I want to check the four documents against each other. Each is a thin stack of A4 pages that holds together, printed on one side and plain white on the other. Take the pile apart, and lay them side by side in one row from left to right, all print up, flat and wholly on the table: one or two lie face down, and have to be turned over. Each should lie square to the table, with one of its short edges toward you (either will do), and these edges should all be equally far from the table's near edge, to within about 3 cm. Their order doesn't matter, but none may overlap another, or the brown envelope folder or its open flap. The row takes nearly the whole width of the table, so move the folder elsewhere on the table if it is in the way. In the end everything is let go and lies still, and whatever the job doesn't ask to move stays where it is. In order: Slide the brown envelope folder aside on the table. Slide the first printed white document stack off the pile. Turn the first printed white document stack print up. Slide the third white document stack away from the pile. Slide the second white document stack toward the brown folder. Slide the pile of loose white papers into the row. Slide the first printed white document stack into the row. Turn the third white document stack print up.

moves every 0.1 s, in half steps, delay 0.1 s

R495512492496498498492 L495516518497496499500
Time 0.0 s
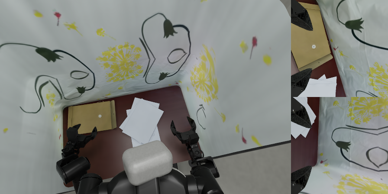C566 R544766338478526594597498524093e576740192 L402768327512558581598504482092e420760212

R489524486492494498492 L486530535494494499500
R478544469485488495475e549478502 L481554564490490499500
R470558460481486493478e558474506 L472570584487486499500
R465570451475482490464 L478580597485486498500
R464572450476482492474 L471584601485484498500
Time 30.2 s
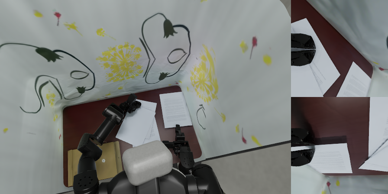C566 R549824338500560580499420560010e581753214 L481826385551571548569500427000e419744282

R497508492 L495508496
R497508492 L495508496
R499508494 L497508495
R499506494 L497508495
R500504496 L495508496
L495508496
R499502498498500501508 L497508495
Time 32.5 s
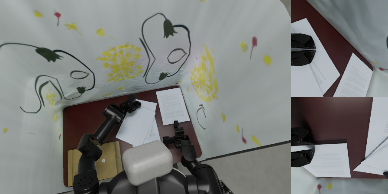C566 R547826345493566575493425566014e585754223 L481826385551571548569500427000e419744282

R505486492487502499519 L497508495
R505486478487502499514 L497508495
R504470469493504504512 L497508495
R508452467499508510507 L497508495
R508432464504518521511 L495508496
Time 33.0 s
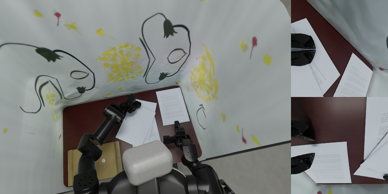C566 R547821339492573568497432573034e586752218 L481826385551571548569500427000e419744282

R509422461507526531509 L495508496
R509420454509532541517 L497508495
R512426448508536547514 L497508495
R516442454505530537515 L495508496
R516456466504524528510 L497508495
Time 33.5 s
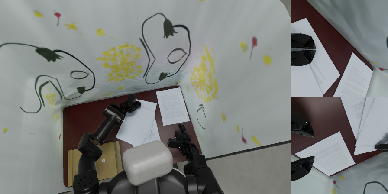C566 R548805326486566573539436566054e583745201 L481826385551571548569500427000e419744282

R511472488504512514506 L497508495
R509488499 L497508495
R504492507 L497508495
R503492505 L497508495
R504492507 L495508496
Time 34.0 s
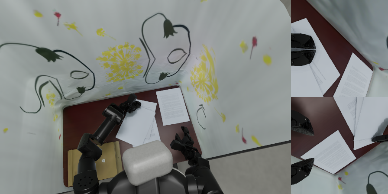C566 R549803324486565575547438563059e581741195 L481826385551571548569500427000e419744282

R504492507 L495508496
R503492505 L497508495
R502494503 L497508495
R502498503 L497508495
L497508495
L495508496
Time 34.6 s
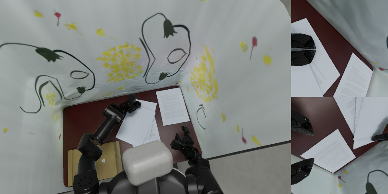C566 R549802325486564575547437562059e579743196 L481826385551571548569500427000e419744282

L497508495
L497508495
R481506507499504506496 L497508495
R461510513497508514500 L497508495
R419520525496512524495 L497508495
R396528534494516532495e448554549 L495508496
R377528542496516538495e445554558 L495508496
R372526545496516538495 L497508495
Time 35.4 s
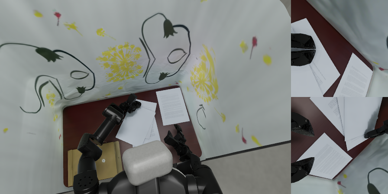C566 R528808333481563575569454556053e566753205 L481826385551571548569500427000e419744282

R371528543494518539495 L497508495
R373528542494518539495e424534552 L495508496
R376530543494518539495e442528558 L497508495
R377528544495516536495 L497508495
R382526541495514534495 L497508495
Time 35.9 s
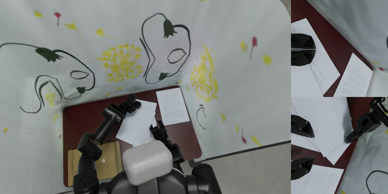C566 R501815342474560576587481545047e552760217 L481826385551571548569500427000e419744282

R389526537496512528495e492520578 L497508495
R403524533497510521495e497516578 L497508495
R410522530498506515495 L497508495
R432516524499504510495 L497508495
R449512513498502508495e497504544 L495508496
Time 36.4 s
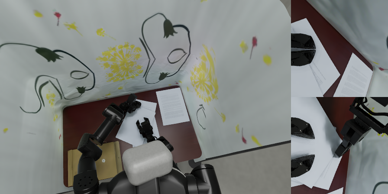C566 R478821350471557577593498536040e548764232 L481826385551571548569500427000e419744282

R474506507499500503495 L497508495
R490502504500498500495 L497508495
R496500498500498500495 L497508495
R498500497500500500495 L497508495
R495500496498500501495 L495508496
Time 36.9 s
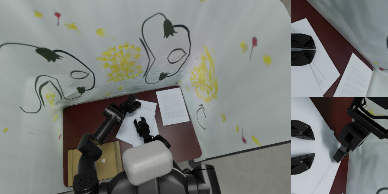C566 R476822352471556577593499536033e548764237 L481826385551571548569500427000e419744282

R493500497499498503495 L495508496
R496498498501498502495 L497508495
R500500500500500500495 L497508495
R499500498500500500495 L497508495
R499500498500500500495 L497508495
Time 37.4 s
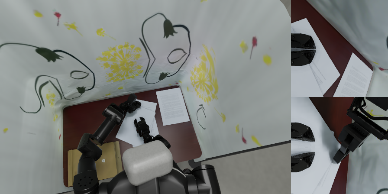C566 R475822351470556577593500537026e548764237 L481826385551571548569500427000e419744282

R500500500500500500495 L497508495
R500500500500500500495 L497508495
R500500500500500500495 L495508496
R500500500500500500495 L495508496
R500500500500500500495 L497508495
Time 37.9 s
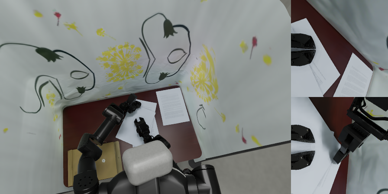C566 R475822351470556577593500537019e548764237 L481826385551571548569500427000e419744282

R500500500500500500495 L497508495
R500500500500500500495 L497508495
R500500500500500500495 L497508495
R500500500500500500495 L495508496
R500500500500500500495 L497508495
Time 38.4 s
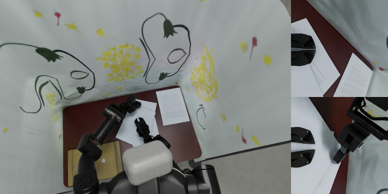C566 R475822351470556577593500537012e548764237 L481826385551571548569500427000e419744282

R500500500500500500495 L497508495
R500500500500500500495 L497508495
R500500500500500500495 L497508495
L497508495
L497508495
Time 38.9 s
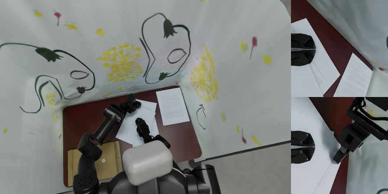C566 R475822351470556577593500537000e548764237 L481826385551571548569500427000e419744282

L495508496
R500506500 L495508496
R500510500 L497508495
R502520499 L497508495
R500522500e527502528 L497508495
R500522500e534502535 L497508495
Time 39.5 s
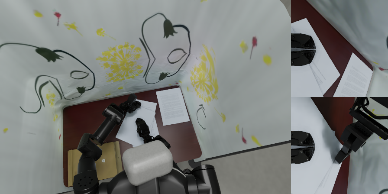C566 R475825351470556577593501536000e549764238 L481826385551571548569500427000e419744282

R500518504 L497508495
R498514501 L497508495
R501514497e519498523 L495508496
R515514486e541498519 L497508495
R526514474498496497500 L497508495
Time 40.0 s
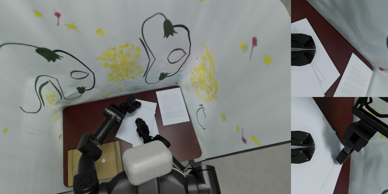C566 R475825351469555578593501536000e556764242 L481826385551571548569500427000e419744282

R542514455498494497500 L497508495
R552514436496492498500 L497508495
R548514418496492498500e578484458 L497508495
R540514409496492498500e573480454 L495508496
R529514399497490499500 L495508496
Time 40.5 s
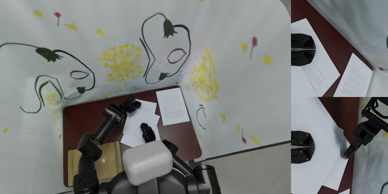C566 R485825338466555576591500541000e571761236 L481826385551571548569500427000e419744282

R525514397497490499500 L497508495
R524514395496490498500 L497508495
R522514396496490498500 L497508495
R530516401496490498500 L497508495
R538516406496492498500 L497508495
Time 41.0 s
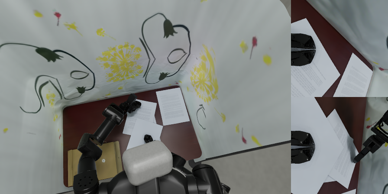C566 R491825315459554574588500548000e585754224 L481826385551571548569500427000e419744282

R557516417496492498500 L497508495
R569516426493492497500 L497508495
R584518445495492496500e560446474 L497508495
R591516457496494498500e555446479 L497506495
R599518466 L497506495
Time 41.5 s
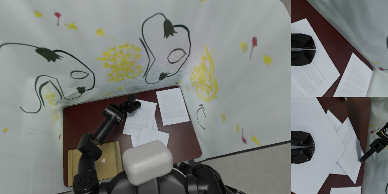C566 R507826301454554570584501554000e599742218 L481826385551571548569500427000e419744282

R599518473 L497506495
R597516477 L497508495
R594516476497504495500 L497508495
R575516481497522495500 L497506495
R557514485498538497500 L497506495
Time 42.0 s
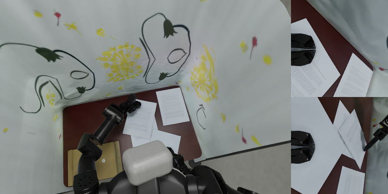C566 R529826297460555573588500548000e607733215 L481826385551571548569500427000e419744282

R540514484496548498500 L497506495
R535514488496552498500 L497506495
R546514487496534500500 L497506495
R564514488496516500500 L497506495
R587514492497502495500e526466496 L497508495
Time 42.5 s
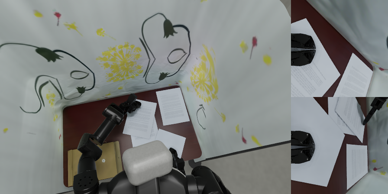C566 R539826296485555582599502517000e603733207 L481826385551571548569500427000e419744282

R592514489497494495500e534458502 L497508495
R597514489497494495500 L497506495
R593512491498494497500 L497506495
R572512490496494498500 L497506495
R556512491495496496500 L497506495
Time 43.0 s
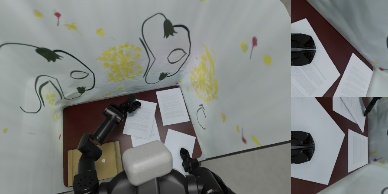C566 R559827296481555582597501522000e610725209 L481826385551571548569500427000e419744282

R532512491 L497506495
R516512492 L497506495
R509512492 L497508495
R509512492 L497508495
R509512492 L497506495
R509512492 L497506495
R509512492 L497508495
R509512492 L497506495
R507504493 L497498495500498500500
R507496493 L497490495
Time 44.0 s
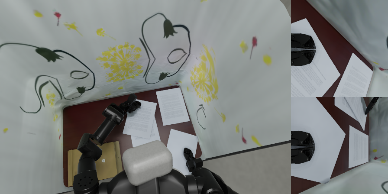C566 R562827295480555581597500523000e613722211 L481826385550571549569501428000e418744281

R498482497497498499500 L501478487501496497500
R487468506 L507466481502492496500
R458462527496494498500 L520466461509484492500
R432464538493488497500 L531472448514476489500
R405462560497484499500 L530490439510480486500
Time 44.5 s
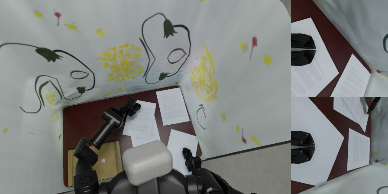C566 R555821298478560577596500528000e615720215 L481823376545569557578502437000e413748273

R393472567497484499500 L526490451509484487500
R387480571496484500500 L513484483507490493500
R384486575496484500500 L511484498
R386492574496486500500e447590529 L505480511
R389496572497486499500e437592535 L505482511
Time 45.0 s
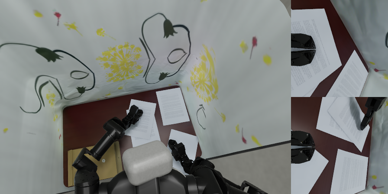C566 R528820312469566568591499542000e610733223 L484824369543565562582500443000e412754262

R403502563498490501500 L505482511
R417510557499492503500 L503488508
R442514539500494500500 L503492505
R461510529 L502494503
R481506514 L502496503
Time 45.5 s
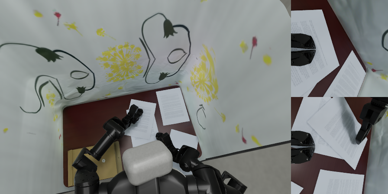C566 R510822323465567565588500548000e598748231 L484822370544564563582500443000e412754262

R494504506
R502502503
hold
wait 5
R503506501 L499506498
R503510501 L500510496
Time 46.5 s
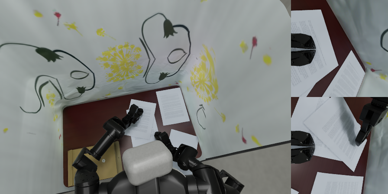C566 R510823324465567565588500547000e596749232 L484822370544564563582500443000e412754262

R501514502 L499520494
R501518502 L501528490
R501518502 L501528490
R501518502 L502524492
R498510501 L501516494
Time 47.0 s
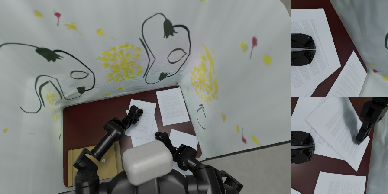C566 R510827325465567566588500547000e595750232 L484826370544563564582500443000e412755262

R501510497 L500514493
R501510494 L480514491497496502500
R501510494 L463512490497494502500
R503510493 L430512487497490502500
R502510492 L407514488497488502500
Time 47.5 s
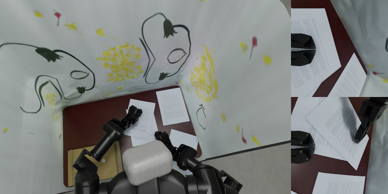C566 R510827325465566566588500547000e595750232 L479826370542563565584500446000e410755259

R502508492 L394514489498486501500
R503508493 L390514486498486504500e465498456
R503508493 L391514484498486504500e467498455
R503508493 L392512483497486502500
R503508493 L390514479497486502500
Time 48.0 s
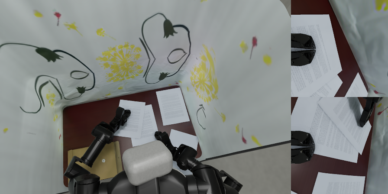C566 R510827325465566566588500547000e595750232 L454826369534563570590500457000e401753251

R502508492 L390514475497484502500
R503508493 L394514470497484502500
R503508493 L395514469497486502500
R503508493 L395514469497486502500e478492454
R503508493 L394514467497486502500e482492457
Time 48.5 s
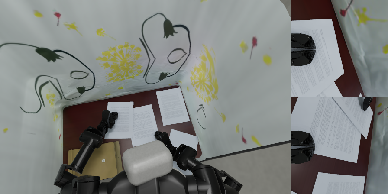C566 R510827325465566566588500547000e595750232 L429826365525563574595500469000e393749242

R503508493 L396514466497486502500
R503508493 L394514467497486502500
R503508493 L394514467497486502500
R502508492 L394514467497486502500
R503508493 L394514467497484502500
